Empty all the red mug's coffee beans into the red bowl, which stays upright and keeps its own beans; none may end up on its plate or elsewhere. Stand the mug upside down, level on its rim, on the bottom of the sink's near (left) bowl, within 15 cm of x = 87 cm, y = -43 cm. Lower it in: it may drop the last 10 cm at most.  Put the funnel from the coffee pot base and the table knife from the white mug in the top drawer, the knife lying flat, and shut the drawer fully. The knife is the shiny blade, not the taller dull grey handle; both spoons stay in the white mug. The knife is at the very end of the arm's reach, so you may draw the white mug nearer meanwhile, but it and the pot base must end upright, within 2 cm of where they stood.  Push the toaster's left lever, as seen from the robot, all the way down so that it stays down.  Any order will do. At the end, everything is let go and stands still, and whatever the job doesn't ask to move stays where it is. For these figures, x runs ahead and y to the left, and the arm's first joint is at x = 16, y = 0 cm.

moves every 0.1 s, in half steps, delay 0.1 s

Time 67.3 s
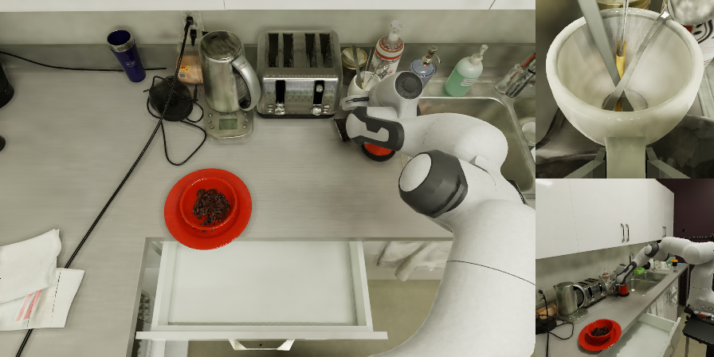C563 R580724429494587549599501511007e579626304

R502420501
R504420501
R499434497
R499436497
R494446484500502500493
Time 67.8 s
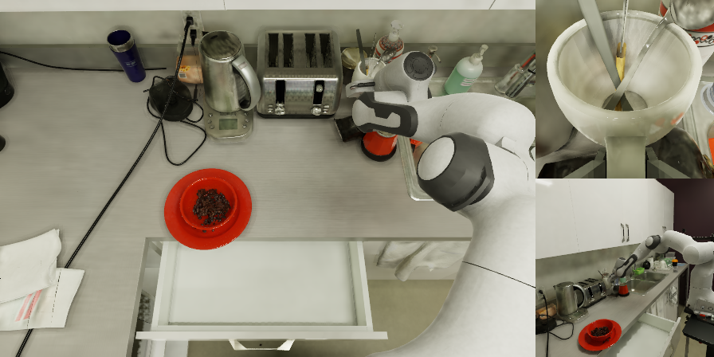C563 R580704428495587549599500510007e581610302

R490458469
R480480451502506501493
R477490444504510501493
R470496444503514499493
R462494448501518498493
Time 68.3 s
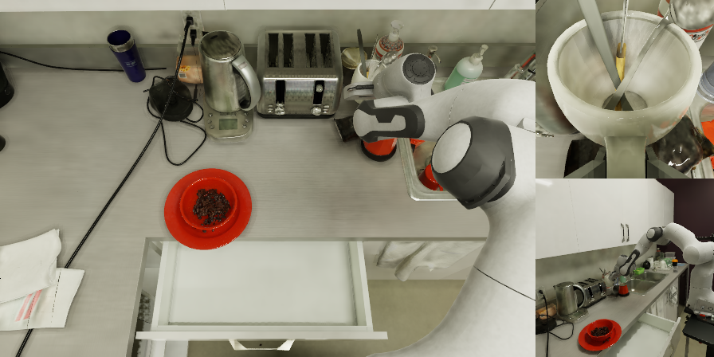C563 R575702416497587549600501503007e576597300

R457490452501520498493
R458490451503520499493
R460494452503520499493
R461498454502522497493
R456498458502522497493
